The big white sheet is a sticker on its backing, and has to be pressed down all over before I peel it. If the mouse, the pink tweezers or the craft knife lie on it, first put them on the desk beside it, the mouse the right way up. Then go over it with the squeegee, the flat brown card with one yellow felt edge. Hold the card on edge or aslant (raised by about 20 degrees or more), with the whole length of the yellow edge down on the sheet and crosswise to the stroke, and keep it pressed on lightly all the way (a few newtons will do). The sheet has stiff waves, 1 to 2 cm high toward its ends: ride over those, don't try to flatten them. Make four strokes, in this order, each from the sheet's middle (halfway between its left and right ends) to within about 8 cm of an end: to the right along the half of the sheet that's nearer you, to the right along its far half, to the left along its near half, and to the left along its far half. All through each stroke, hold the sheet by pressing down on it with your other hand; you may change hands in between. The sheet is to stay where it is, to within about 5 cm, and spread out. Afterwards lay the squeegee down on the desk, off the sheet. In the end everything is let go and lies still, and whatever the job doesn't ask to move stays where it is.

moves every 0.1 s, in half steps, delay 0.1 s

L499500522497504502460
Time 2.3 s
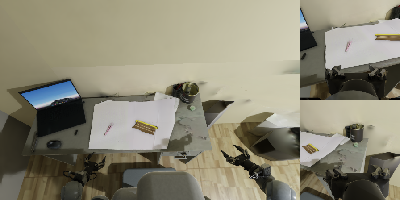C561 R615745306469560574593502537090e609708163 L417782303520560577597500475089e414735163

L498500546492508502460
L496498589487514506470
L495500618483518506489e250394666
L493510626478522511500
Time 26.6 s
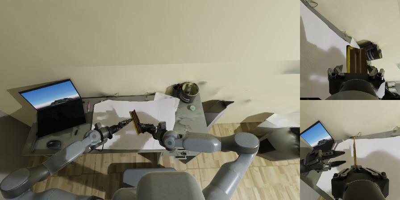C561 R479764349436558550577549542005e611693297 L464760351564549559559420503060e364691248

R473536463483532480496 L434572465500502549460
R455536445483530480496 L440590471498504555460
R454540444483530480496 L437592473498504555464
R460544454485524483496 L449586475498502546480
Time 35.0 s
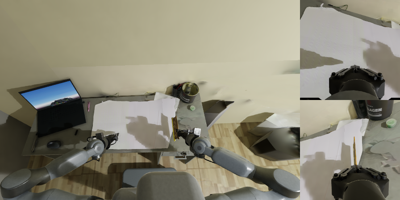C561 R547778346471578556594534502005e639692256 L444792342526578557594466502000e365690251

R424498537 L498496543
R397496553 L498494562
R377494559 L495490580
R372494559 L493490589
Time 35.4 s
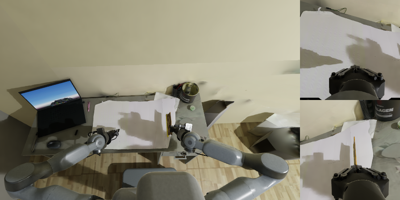C561 R531777355472578556594534501005e630692275 L445791353527578557594466502000e367690259

R370496560 L492490591
R370496560 L492490591
R370496560 L492492591503500501500
R372494559 L491492592
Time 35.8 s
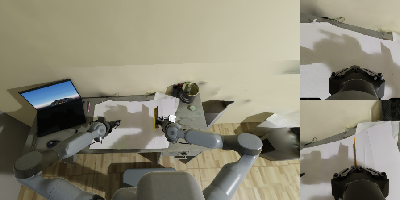C561 R507777368471578556594533502005e611692297 L445788371528577558594466501000e373688270

R371494557 L490498583
R372494559 L491498578
R377498556 L491514559
R384502552 L492528545
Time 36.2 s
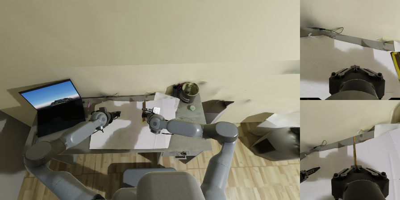C561 R484776381471577556594534502005e591694310 L445788387528576558594466500000e378689280

R418526534 L494544520
R446546519 L494548506
R480554505 L495538499
R495546499 L495530496
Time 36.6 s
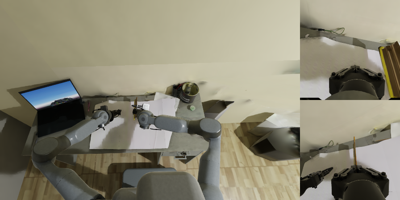C561 R472782386470577556594534503005e578698314 L444795389527577558594466501000e382691284

R499526498 L497516499
R499510498e499516498 L498510497
L498506497
L498506497
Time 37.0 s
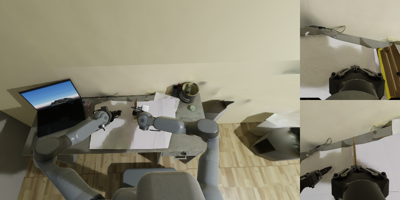C561 R472785385471577556594534503005e577701315 L444796390527577558594466501000e382692284

L498506497
L498506497
L498504497
L499504498
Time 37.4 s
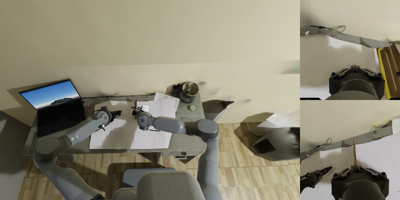C561 R472785385471578556594534503005e577701314 L444797389527577558594466501000e382692284

hold
hold
hold
hold
